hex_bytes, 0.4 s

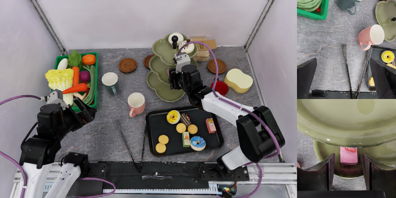R 90 772 564, -31 41 86, 94 0 34, 45. L -288 709 347, 9 55 83, 87 -45 20, 92. Camera 940, -4 86 50, 100 5 0

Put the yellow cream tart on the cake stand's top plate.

76B7EB59E8557FA79E80C80080080080080080001C
